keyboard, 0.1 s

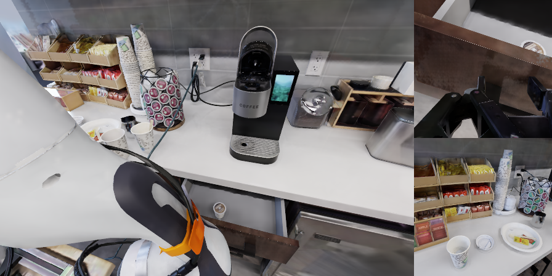R -43 573 249, 11 61 79, 99 -17 -1, 54. Camera 495, -2 61 79, 100 3 0

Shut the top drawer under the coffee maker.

> d4 w14
